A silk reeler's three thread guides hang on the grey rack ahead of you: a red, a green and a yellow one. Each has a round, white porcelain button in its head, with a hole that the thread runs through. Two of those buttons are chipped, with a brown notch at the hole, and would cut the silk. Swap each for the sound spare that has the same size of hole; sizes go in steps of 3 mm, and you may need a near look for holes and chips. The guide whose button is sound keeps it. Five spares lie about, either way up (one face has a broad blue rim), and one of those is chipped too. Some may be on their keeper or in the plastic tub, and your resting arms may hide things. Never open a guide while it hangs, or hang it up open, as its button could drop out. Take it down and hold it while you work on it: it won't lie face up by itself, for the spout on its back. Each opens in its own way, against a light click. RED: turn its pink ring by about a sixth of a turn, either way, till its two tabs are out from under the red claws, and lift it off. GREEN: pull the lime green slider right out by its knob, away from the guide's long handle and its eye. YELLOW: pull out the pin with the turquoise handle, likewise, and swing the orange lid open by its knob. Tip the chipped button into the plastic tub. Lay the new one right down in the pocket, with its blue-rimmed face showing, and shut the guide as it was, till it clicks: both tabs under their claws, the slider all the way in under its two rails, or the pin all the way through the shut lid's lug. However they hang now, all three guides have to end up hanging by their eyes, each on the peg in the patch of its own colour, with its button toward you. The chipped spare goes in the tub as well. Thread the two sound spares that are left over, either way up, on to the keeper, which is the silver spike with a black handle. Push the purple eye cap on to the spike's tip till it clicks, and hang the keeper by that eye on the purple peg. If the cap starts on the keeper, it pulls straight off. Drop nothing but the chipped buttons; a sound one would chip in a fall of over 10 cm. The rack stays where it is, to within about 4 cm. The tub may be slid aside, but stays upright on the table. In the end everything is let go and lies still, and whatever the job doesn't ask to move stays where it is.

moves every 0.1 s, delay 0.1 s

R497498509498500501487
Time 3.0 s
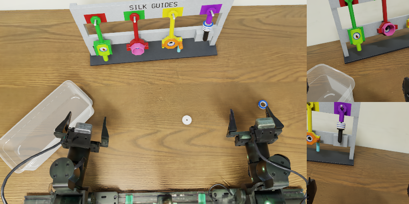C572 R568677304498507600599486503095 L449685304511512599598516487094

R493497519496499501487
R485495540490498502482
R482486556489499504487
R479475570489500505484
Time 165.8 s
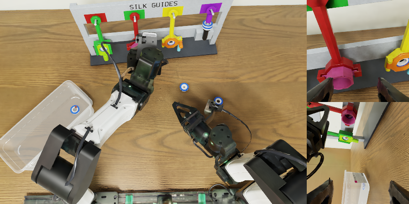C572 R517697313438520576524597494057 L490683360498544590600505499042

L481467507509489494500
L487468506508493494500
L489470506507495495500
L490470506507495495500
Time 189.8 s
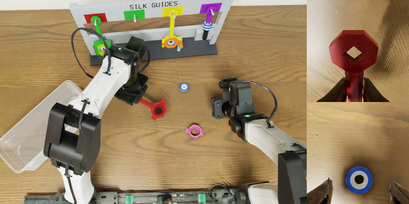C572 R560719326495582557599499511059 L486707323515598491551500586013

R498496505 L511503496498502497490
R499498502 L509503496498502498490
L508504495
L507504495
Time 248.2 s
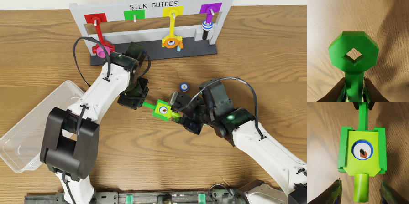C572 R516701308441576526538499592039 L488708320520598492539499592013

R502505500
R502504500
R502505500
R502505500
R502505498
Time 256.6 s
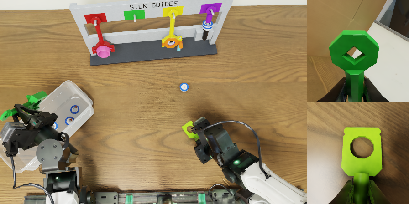C572 R537723292471584546584499554015 L407661303424492564558448562014

L495508502493498496490
L492508503491498492490
L487499507491498483490
L482484511494497476490
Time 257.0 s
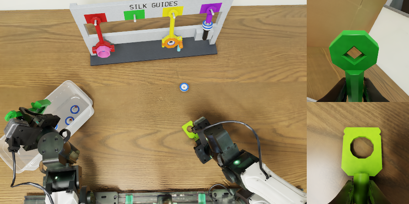C572 R537723292471584546584499554015 L406669303423507563555458572013

L482482515495498471490
L483486519496499469490
L487489520498500472490
L490490520499501475490
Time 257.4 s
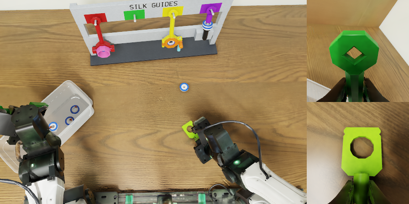C572 R537723292471584546584499554015 L399668305428544554538459583014

L494490516501501482490
L495489513502500487490
L497491509503500492490
L496489507504499496490
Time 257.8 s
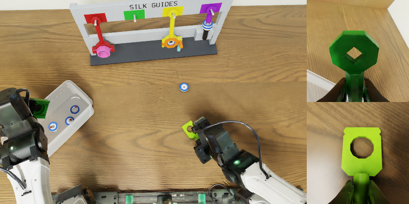C572 R537723292471584546584499554015 L398669308438558552532458585014

L496490504504498498490
L496490503503498499490
L495490502503498500490
L495490502503498500490
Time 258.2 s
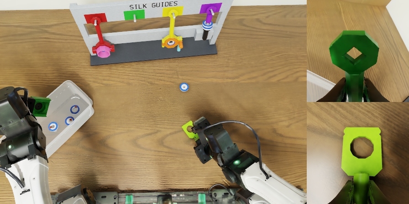C572 R537723292471584546584499554015 L398669309439558553532456584014

L496491502502498500490
L497494502
L498498500
hold
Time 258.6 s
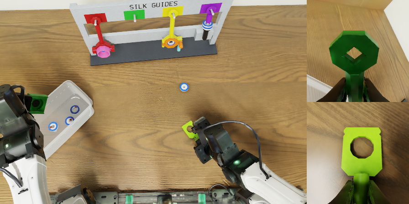C572 R537723292471584546584499554015 L397667309438557554531454584014

hold
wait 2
R500500500500500500525 L511502502497501497490
R500500500500500500525 L523504504495503494490
R500491500500500500518 L546507509491505489490
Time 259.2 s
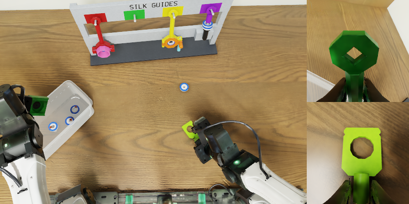C572 R537723292471584546584499554039 L400669308441562551530458586014

R500482500 L563508512487506485490
R498461512501502501513 L573513515486505482490
R493440529503503502513 L574516515487503481490
R487430550506505504512 L575523514487502480490
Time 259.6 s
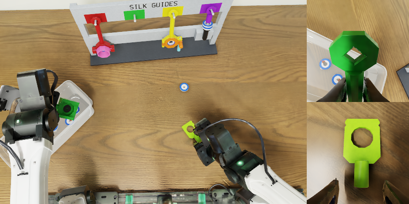C572 R538716292474586543585499553051 L424674311460582540533472590014

R487434560506505503506 L577528513486502478490
R487453567503506502500 L579533512485503477490
R488469571502506501500 L581536510484503476490
R488490574502506501500 L582539508483504476490
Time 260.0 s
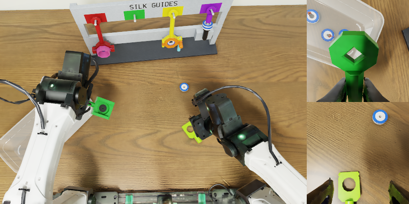C572 R534699313476583550589499545057 L448683316480595525534482593014

R487502576503506502500 L582541506481505476490
R489520567502505501500 L580543504481505477490
R491532559501505501500 L578544502481506478490
R495537542500504501500 L568539500484505480490
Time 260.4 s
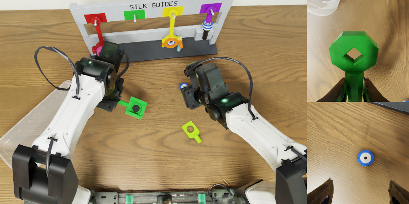C572 R529705335477581554592499540057 L471698320501600506536494593014

R498537529500504500500 L560533499486505482490
R500526517 L545522497490504486490
R501519510 L534515497493503489490
R502511506 L522508496495502493490
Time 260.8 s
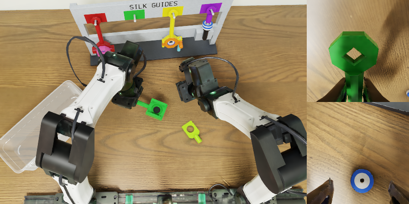C572 R528715341478581555592499539057 L484707321515599495539499592014

R503509503 L515504496497501495490
R503508502 L511503495498501497490
R503507502 L510503495498502498490
R503507502 L509503495498502498490
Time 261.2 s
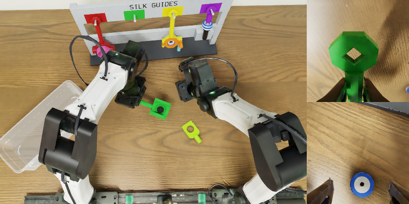C572 R528715342477580555592499539057 L486707321517598494538499592014

R503508502 L509503495499502498490
R503505502 L507503496
R503501503 L503503496
R502498504 L501503496
